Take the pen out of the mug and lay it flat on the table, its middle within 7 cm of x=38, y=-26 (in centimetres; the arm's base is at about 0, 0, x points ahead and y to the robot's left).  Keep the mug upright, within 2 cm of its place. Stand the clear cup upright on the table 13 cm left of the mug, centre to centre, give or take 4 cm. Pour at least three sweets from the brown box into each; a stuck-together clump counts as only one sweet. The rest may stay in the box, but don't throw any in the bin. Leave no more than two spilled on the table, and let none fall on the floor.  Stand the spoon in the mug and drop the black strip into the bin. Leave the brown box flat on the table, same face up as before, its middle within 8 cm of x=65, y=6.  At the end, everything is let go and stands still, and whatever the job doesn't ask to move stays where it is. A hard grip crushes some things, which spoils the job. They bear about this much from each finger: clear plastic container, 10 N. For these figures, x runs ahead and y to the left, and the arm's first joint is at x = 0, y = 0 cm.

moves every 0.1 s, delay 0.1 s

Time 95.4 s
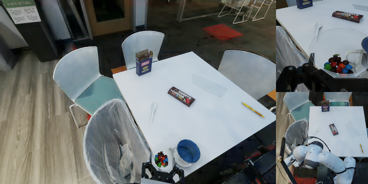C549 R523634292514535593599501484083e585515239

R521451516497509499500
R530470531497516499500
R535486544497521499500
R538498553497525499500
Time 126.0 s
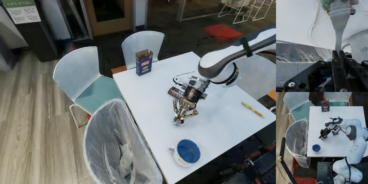C549 R546645331456570444578498437008e645516318

hold
hold
hold
hold
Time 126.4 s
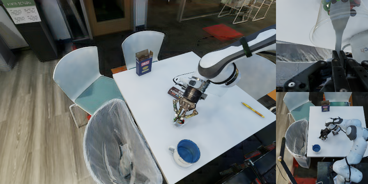C549 R546645331456570443578498437008e645517318

R501499500501499500493
R504499501502499499493
R504499502504499498493
R504499502506499496493
R503498501508500494493
R503497500510500493493
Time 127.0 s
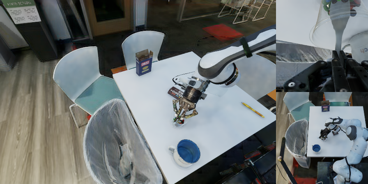C549 R546645331457571444578499438008e645516318

R504497498510500491493
R505496496510500491493
R507496496510501490493
R509496497511501490493
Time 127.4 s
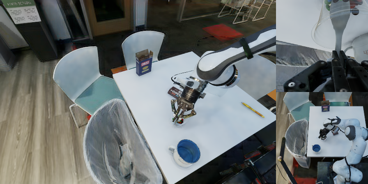C549 R544645331460575448579500439008e642514316

R510496497511501490493
R510495498511501490493
R510495498512501489493
R510495498512502488493
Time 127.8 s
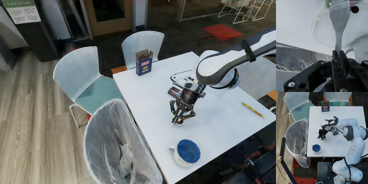C549 R543645330465582455579500439008e638510312

R510495497513502488493
R509495497514502488493
R510494498511502490493
R511494500508502493493
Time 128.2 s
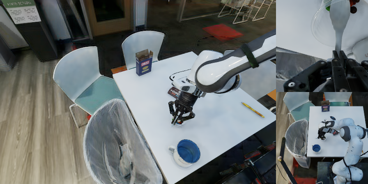C549 R543645328472588462579499439008e634507309

R512493502506502495493
R513495504505502496493
R512495503504502497493
R510496502504502497493
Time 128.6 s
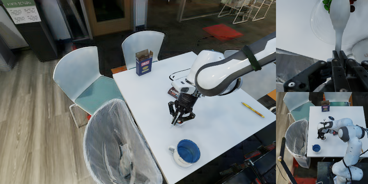C549 R543645329473589464579499439008e632505306

R508495500503501497493
R505496499502501498493
R502497499
hold
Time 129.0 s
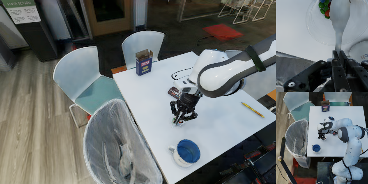C549 R545644329475591467578499438008e632503304

hold
hold
R499502501
R498501500
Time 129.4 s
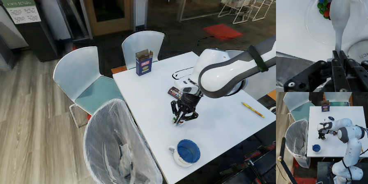C549 R546643329475592468578499437008e632502303

R498501500
R498501500
R498501500
R498501500
R498501500
R498501500
R498501500
R497501500
R497500501
R497499501
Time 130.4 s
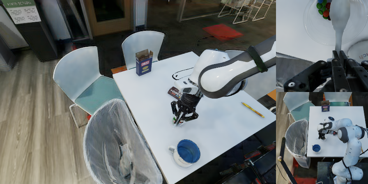C549 R546644329476591468578499437008e632502303

R497499502
R498499501
hold
hold
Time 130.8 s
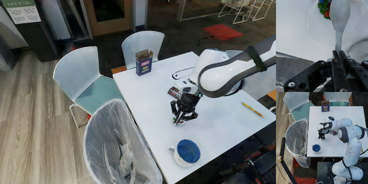C549 R546644329475591468578499437008e632502304

hold
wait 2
R500494500
R499488499
R497472498498500501493
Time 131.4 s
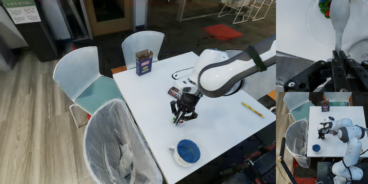C549 R545643329474591467578500437008e632502304

R497458497497499502493
R501449492495496502493
R505446488494492501493
R512455476492484500493
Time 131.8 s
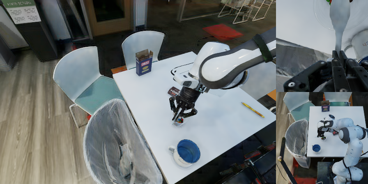C549 R542632328471588463579500439008e635499302

R517465465490477500493
R521474454487470500493
R523479448485465500493
R524482446485461500493
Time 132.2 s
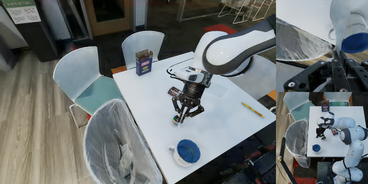C549 R545624318479583448591497458008e637497300

R524484447485459500493
R522486450485460501493
R521488453485461500493
R518493459487465500493
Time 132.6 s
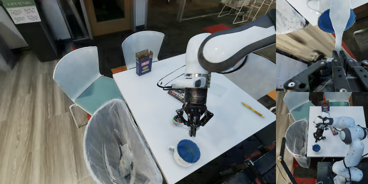C549 R551617299504571430600496501008e635499302

R516496465488469499493
R513508474491475499493
R512519482493480498493
R510532493495486498493
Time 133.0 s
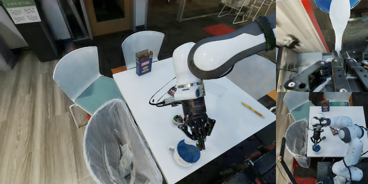C549 R554617288521563426596500528008e631505306

R508540500497491497493
R507546506498494496493
R505548508499496496493
R503547508500497496493
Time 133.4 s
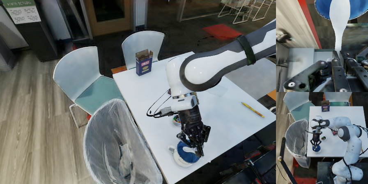C549 R555627287526560424594502533008e628513311

R502545508501497497493
R502536507502497497493
R502528507503497497493
R502519507503497497493
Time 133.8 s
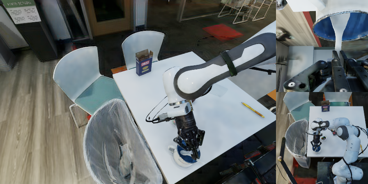C549 R555637287526557422594502533008e625521315

R503513507504497497493
R504509507504497498493
R505507506504497497493
R506507506504497497493
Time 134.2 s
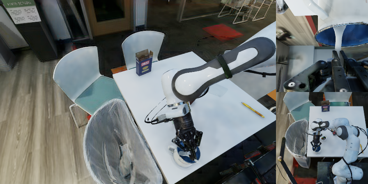C549 R554639287526557422594502533008e624523315

R507507505504497497493
R506506504504497497493
R505503502503498498493
R503501502
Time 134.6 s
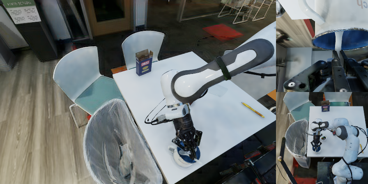C549 R555641288529559424593500535008e623523315

R502498501
R502498502
R502497501
R502497501
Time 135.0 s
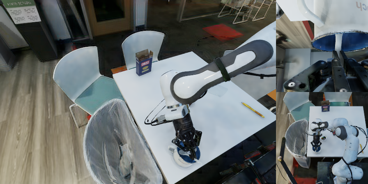C549 R555641289529559425593499536008e622523315

R502498500
R502498499
R502499498
R502499498
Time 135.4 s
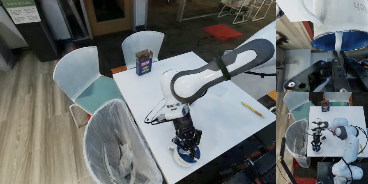C549 R555641289529560425593499535008e623522314

R502499497
R502499498
R502499498
hold
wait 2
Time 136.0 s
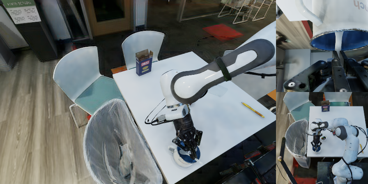C549 R556641289530559425593499536008e623522314

hold
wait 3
R499500500499501500525
R499500500499501500525
R499499500499500500523
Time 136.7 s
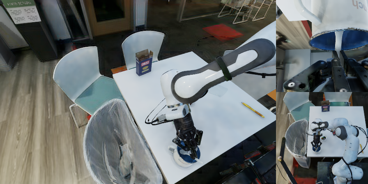C549 R556640289530559425593498536013e623522314

R498499499499500500514
R497496503499500500505
R495492506
R491483517
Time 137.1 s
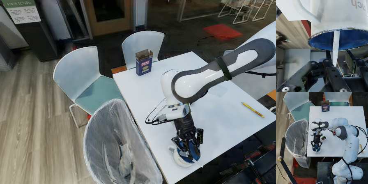C549 R556640289530559425593498536032e623522314

R486473527500501500500
R484469537504505500500
R484468542508508500500
R489476544514513499500
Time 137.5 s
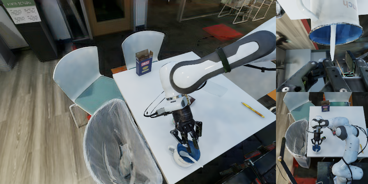C549 R553633298528561426594497533032e624519313

R495483543519518499500
R498491543524522498500
R502497542528526498500
R506501541530527497500
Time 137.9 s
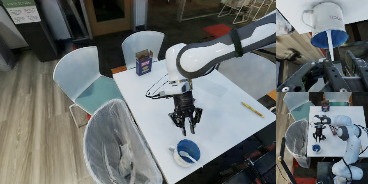C549 R551629310518573434598491516032e628512310

R508503540531527497500
R508505539531527497500
R508507538531526497500
R507509538531525497500
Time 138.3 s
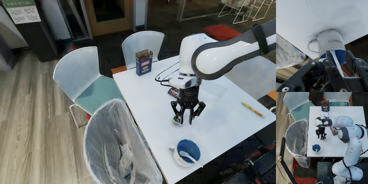C549 R552631324503590457598488482032e632501302

R506511538531524496500
R503510534528521497500
R501508530525519497500
R500506525521515498500
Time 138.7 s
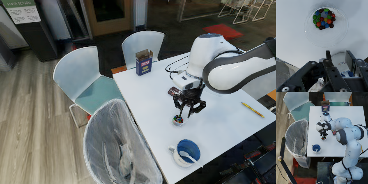C549 R554634334500598480591492459032e631495296

R499504522518513499500
R498503516514509499500
R497502511510506500500
R496501506507503500500
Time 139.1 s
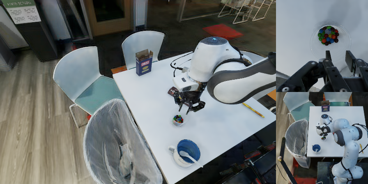C549 R555636341501600496584497446032e628494293

R496500504505501501500
R496500503504500501500
R496500502503500501500
R496500501503499501500
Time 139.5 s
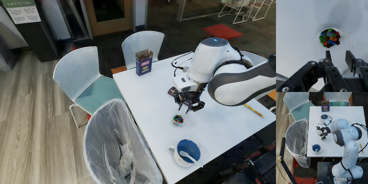C549 R555636341500600497583498444032e627494292

R496500501503499500500
R497500500
R498500500
hold
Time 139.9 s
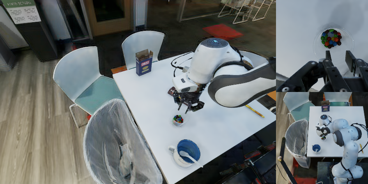C549 R554636341500600499583499445032e627494292

hold
hold
hold
hold
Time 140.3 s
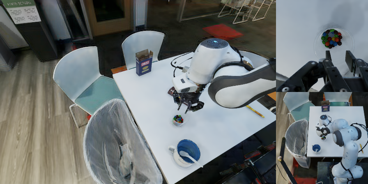C549 R554636342500600500583500445032e627494291

hold
hold
R500500499500500500524
R500501499500500500524
R500504500500500501521
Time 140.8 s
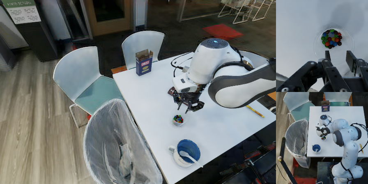C549 R554636342501600500583500445044e627494291

R499507500500500501511
R499516501
R499524501
R498528501
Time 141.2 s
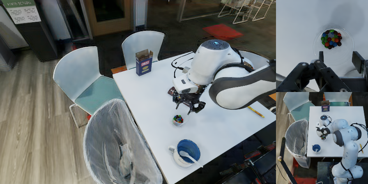C549 R554637342500600501583500445055e627494292

R497531501
R496526501
R495521502
R494514503
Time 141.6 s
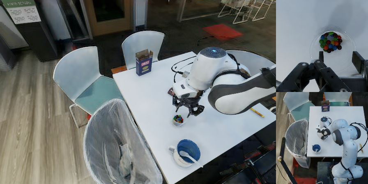C549 R555644341500600500583500445055e625497294

R493509504
R493507504
R493507505
R493507505
R493507505
R494506504
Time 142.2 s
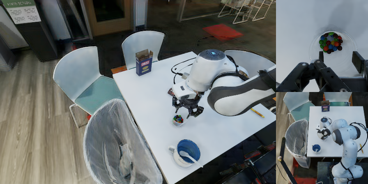C549 R555645341500600500583500445055e624498295

R495505503
R497504502
R499502501
hold
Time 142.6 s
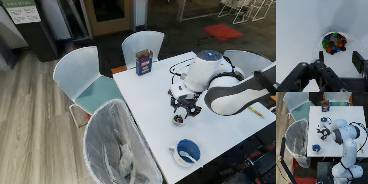C549 R553646342499600500583500445055e624499297

R501498500
R501498499
R501498499
R502498499
R502498499
R502498499
R502498499
R502498499
R502498499
R502498499
R502498499
R502498499
R502498499
R502499499
R502499498
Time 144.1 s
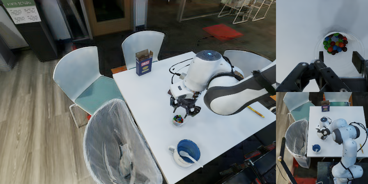C549 R553646342499600500583501445055e623500297

R502500498
R502500498
hold
hold
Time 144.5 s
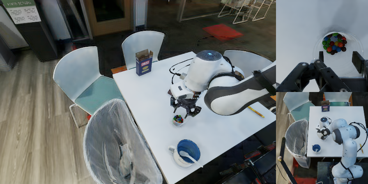C549 R554646342500600500583500445055e624499296

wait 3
R500500501
R501502501
R501503501
R501505501
R500506502
R500507502
R499507502
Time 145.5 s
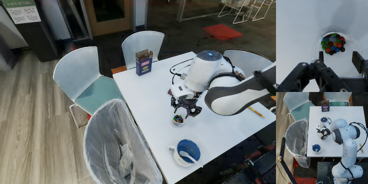C549 R554646342500600500583500445055e624499296

R498508501
R498510501
R497511501
R500500500
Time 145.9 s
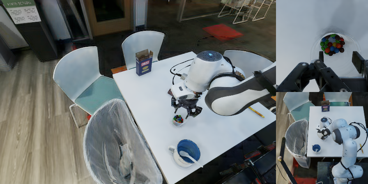C549 R555647342500600500583500445055e624499296

R500500500500500500500
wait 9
R500501500
hold
R500502500
R500502500
R500502500
R500503500
R500503500
R499503500
R499503501
R499503501
R499504501
R499504501
R498504501
R498504500
R498504500
R497504501
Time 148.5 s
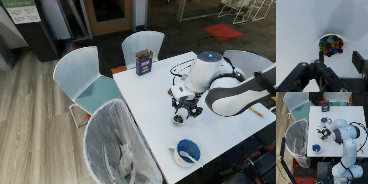C549 R556647341501600500583499445055e624499297

R497504501
R497503502
R497502503
R497501503
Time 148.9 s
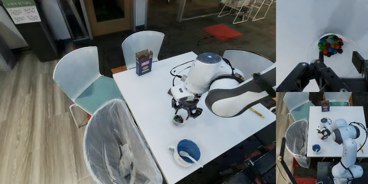C549 R556648341501600500583499445055e623500297

R497501503
R497501502
R498501502
R498502502
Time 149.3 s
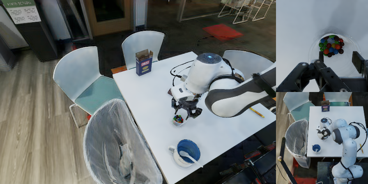C549 R555648341501600500583499445055e623500297

R499502501
hold
hold
hold
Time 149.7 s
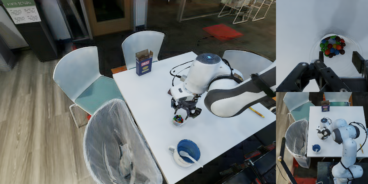C549 R555649342501600500583499445055e623501298

R500500500
hold
R500501500
hold
hold
hold
R500501500
hold
hold
R500501500
hold
R500501500
hold
hold
R500501500
hold
hold
hold
R500501500
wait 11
R499500500
R499501501
hold
R499502501
R499502501
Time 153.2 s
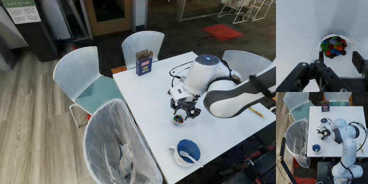C549 R555650342500600500583500445055e622502298

R499502500
R499502500
R500502500
R500503500
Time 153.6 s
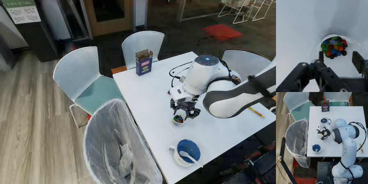C549 R555651342501600500583499445055e622502298

R500503500
R500502500
R500502500
R500502500
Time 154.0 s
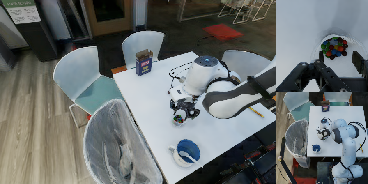C549 R555652342501600500583499445055e622502299

R500502500
R500502500
R500502500
R500503500
R500503500
R500503500
R501503500
R501503500
R501502500
hold
hold
hold
hold
R501500500
hold
hold
hold
R501499500
hold
hold
R500498500
hold
R500498500
R500498500
R500498500
R501497500
R501497500
R501497500
R501497500
R501497500
R500500500
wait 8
R500501500
R500502500
R500503500
R500504500
R500505500
R499506500
R499507500
R499508500
R499509500
R499509500
R500509500
R500509500
R500509500
R500509500
R500509500
R500509500
R500508500
R500508500
R500508500
R500508500
R500508500
R500508500
R500507500
R500507500
R500507500
R500507500
R500507500
R500500500
hold
hold
hold
hold
hold
hold
hold
R500498500
R500497500
R500493500
R500489500
R500485500
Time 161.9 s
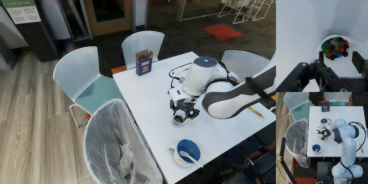C549 R555653342501600500583499444055e621503299

R500481500
R500480500
R501480499
R501483499
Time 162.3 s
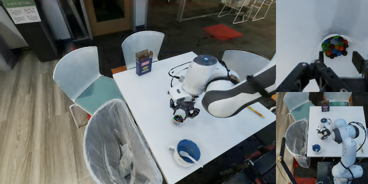C549 R554650343501600500583499444055e622502299

R501486498
R502489497
R502490497
R502490497
